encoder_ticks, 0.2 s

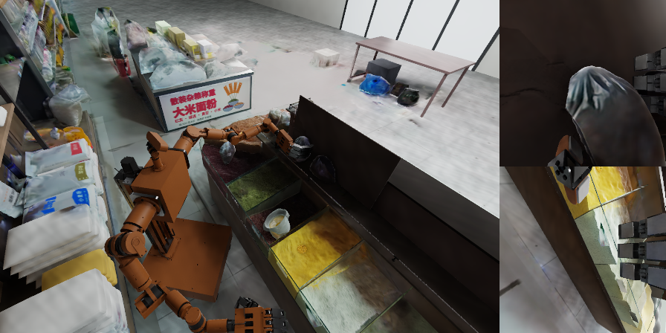R joints 120 -70 -67 -74 -89 -37 109, 684 -487 244, 9 28 -96, -78 61 11, 81, tips -132 -43 139, -182 -132 129, -161 -164 127, -137 -191 114. L joints -143 -52 -111 34 -83 -91 -10, 783 639 394, 63 75 -19, 70 -45 56, 111, tips -131 41 142, -206 169 110, -179 198 111, -150 222 101. Torso joints 513. Base. Head 51 38. Camera 670 -809 1517, -13 71 -69, 98 18 0
3413,1248,1283,1204,1036,1628,3292,81,-132,-43,139,-182,-132,129,-161,-164,127,-137,-191,114,417,1457,788,2440,1102,1009,1929,111,-131,41,142,-206,169,110,-179,198,111,-150,222,101,513,0,0,2048,2623,2478

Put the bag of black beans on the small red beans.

3413,1248,1283,1204,1036,1628,3292,80,-133,-43,139,-182,-132,129,-160,-163,127,-137,-191,114,392,1458,797,2400,1111,1012,1947,93,-129,42,142,-200,164,113,-163,184,120,-130,203,112,513,0,0,2048,2622,2479
